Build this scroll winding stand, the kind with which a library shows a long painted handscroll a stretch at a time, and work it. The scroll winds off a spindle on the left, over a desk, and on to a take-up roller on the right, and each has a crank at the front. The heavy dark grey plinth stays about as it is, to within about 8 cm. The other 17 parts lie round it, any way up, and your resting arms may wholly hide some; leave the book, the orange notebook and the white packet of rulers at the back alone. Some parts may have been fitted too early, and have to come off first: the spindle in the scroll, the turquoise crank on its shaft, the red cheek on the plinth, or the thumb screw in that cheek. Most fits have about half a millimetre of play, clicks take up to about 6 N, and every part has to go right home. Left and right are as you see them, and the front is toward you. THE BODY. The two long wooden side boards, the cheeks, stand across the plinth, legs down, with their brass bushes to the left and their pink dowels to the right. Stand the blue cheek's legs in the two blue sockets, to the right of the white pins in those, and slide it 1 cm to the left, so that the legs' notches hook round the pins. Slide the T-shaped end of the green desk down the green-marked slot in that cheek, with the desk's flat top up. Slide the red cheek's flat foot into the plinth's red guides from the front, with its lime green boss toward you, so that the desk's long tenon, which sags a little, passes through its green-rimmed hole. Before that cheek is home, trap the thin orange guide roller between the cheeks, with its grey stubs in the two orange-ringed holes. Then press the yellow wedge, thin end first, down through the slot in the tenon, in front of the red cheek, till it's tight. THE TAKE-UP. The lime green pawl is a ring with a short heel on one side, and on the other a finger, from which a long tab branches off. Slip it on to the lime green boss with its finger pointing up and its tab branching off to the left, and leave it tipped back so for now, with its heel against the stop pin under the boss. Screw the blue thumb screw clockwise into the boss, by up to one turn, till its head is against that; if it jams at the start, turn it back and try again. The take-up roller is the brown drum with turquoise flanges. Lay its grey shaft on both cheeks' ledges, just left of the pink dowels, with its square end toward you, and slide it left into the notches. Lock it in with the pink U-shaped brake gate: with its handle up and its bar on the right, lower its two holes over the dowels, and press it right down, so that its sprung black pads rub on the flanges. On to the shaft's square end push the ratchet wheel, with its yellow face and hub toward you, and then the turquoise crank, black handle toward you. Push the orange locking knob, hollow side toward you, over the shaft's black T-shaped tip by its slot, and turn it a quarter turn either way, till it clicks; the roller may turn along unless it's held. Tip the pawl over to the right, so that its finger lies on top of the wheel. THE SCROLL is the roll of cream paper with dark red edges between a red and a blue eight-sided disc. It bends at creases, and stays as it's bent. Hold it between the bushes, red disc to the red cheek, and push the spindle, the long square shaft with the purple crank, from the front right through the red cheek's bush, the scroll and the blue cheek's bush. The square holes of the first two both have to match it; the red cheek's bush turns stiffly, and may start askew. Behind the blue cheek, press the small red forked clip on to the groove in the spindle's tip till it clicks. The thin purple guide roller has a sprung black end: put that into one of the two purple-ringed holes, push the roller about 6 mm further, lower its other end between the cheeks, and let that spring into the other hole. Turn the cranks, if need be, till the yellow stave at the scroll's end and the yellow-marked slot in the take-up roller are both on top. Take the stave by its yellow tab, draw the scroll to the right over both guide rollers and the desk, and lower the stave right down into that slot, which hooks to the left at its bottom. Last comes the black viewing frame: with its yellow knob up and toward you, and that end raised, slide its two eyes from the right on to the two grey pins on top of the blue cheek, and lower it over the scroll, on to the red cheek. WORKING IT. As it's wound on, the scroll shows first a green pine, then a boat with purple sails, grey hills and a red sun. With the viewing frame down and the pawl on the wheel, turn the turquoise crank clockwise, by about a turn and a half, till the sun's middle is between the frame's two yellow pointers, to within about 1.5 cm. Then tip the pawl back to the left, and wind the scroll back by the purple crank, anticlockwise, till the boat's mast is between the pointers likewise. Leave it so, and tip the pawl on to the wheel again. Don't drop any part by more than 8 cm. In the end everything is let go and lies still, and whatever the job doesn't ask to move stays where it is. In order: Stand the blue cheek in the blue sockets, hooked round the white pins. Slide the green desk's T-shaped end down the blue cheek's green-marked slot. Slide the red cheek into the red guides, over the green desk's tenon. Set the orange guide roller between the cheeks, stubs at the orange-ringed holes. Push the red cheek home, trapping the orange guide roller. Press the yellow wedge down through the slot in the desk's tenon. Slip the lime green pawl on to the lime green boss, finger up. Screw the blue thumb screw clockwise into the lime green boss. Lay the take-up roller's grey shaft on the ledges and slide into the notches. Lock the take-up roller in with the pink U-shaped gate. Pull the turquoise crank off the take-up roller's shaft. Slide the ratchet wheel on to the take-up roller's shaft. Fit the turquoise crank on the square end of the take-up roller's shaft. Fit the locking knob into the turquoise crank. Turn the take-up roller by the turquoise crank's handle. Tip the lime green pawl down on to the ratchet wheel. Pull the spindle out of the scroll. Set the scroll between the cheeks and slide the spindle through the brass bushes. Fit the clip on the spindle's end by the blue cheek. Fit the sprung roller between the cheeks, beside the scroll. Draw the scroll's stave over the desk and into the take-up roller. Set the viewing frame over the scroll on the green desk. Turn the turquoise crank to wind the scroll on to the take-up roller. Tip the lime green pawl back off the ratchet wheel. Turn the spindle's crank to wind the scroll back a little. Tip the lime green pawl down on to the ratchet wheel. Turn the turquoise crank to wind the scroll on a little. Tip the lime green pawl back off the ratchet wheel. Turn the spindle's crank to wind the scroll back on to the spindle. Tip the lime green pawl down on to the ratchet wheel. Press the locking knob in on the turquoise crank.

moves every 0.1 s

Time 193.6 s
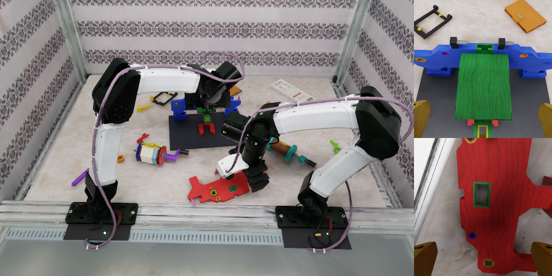C544 R526691408488599512456484588081 L497669473492568572599499512092

R499497507504503497500
R500496508504503498500
R501496508504503498500
R500496507504503498500
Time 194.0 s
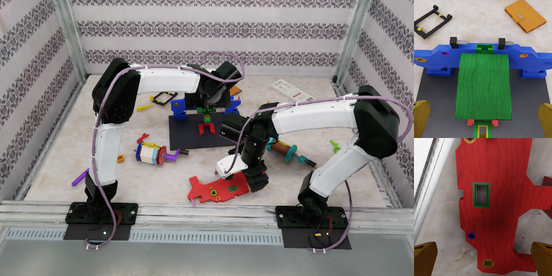C544 R526691408489599513456483588081 L497669473492568572599499512092

R500496507503503498500
R500497506503502498500
R501499503
R502500501
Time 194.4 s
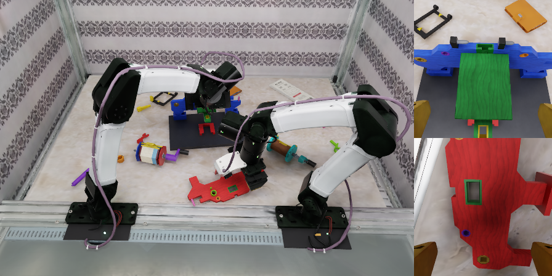C544 R526690410491598516458481589081 L497669473492568572599500512092

hold
hold
hold
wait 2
R493509505501500503500
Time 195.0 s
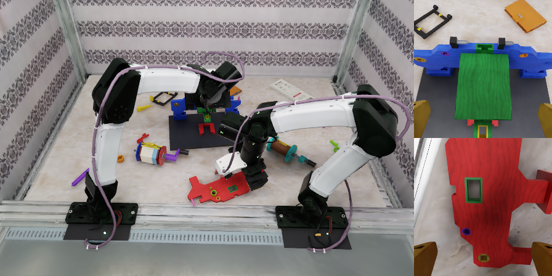C544 R526690410491598516458482589081 L497669473492568572599499512092

R486517510503500504500
R487517510503500504500
R485520511504500506500
R485518512504499507500
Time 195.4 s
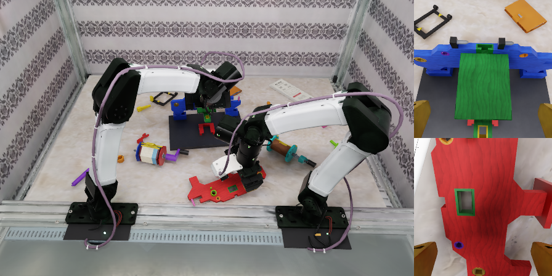C544 R523694411490598518458480589081 L497669473492568572599499512092

R487516511504499507500
R495515506502499503500
R502513502501499501500
R506514500499499498500
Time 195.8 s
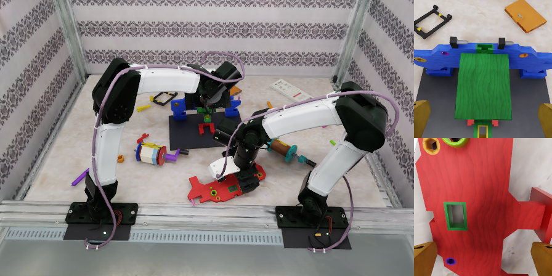C544 R521697412487597519459478588081 L497669473492568572599499512092

R508514499
R508514499499500497500
R509513498499500497500
R509513498498500497500
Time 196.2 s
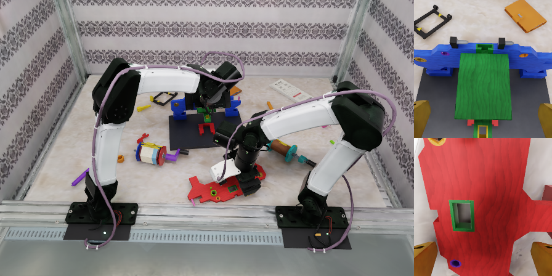C544 R522699412490598517458480589081 L497669473492568572599499512092

R510513498498500497500
R509511499
R507510499
R505508500
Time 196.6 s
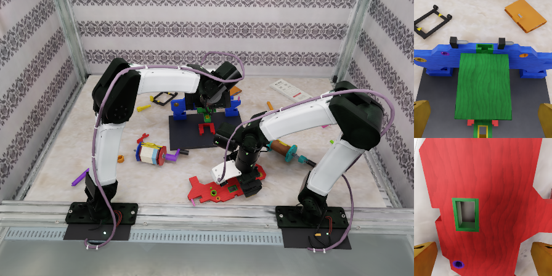C544 R523700411492598517458482589081 L497669473492568572599499512092

R505508499
R505508499
R505507499
R504506500
R500503501
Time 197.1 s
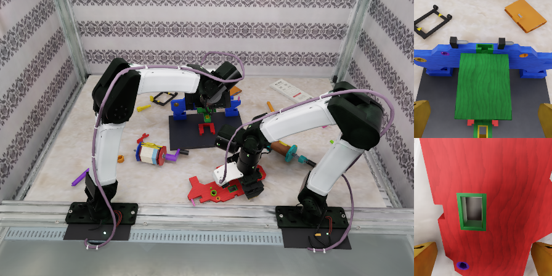C544 R525702411494598516459483589081 L497669473492568572599499512092

hold
hold
hold
hold
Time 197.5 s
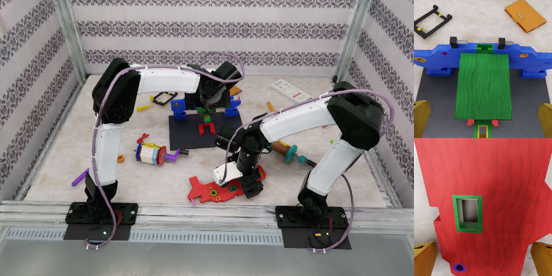C544 R525702412493598517458482589081 L497669473492568572599499512092

hold
hold
R501500499500500500460
R501500499500500500460
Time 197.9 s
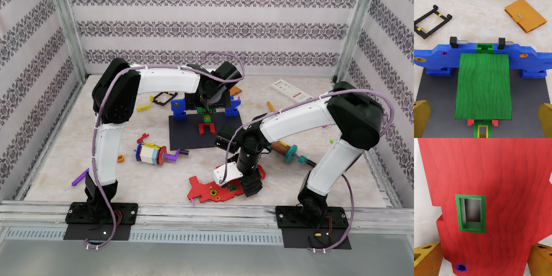C544 R525702412493598516458482589070 L497669473492568572599499512092

R501500500500500500460
R501500500500500500460
R501499499500500500460
R501499500
R501499500
R500499500
hold
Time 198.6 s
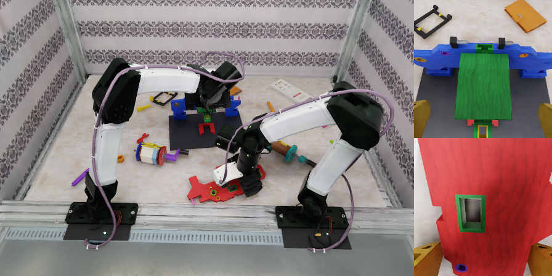C544 R525702412493598516458482589070 L497669473492568572599499512092

R500499500500500500514
hold
hold
R499499500500500501491
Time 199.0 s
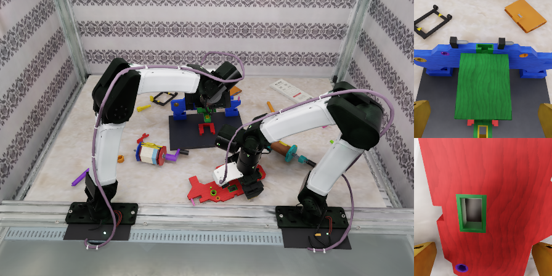C544 R525702412493598516458482589081 L497669473492568572599499512092

R499499500500500501490
R499499500500500501494
hold
R498499500
R499499500
R499499500506500503500
